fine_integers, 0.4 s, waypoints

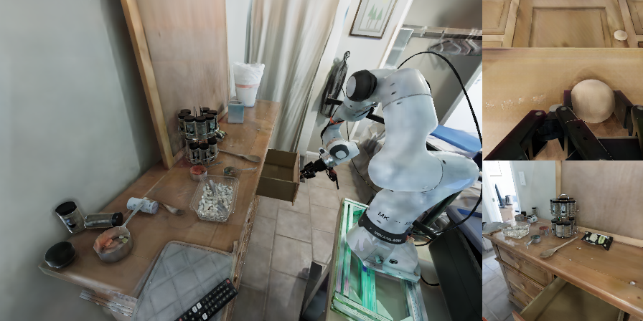R 327 -444 105, 66 17 -73, -25 97 0, 45. Camera 238 599 817, 37 -75 -55, -88 -47 6
32661,-44372,10525,-3015,23702,1133,4547

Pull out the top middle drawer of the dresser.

31333,-44452,10248,-2949,24082,1073,2812
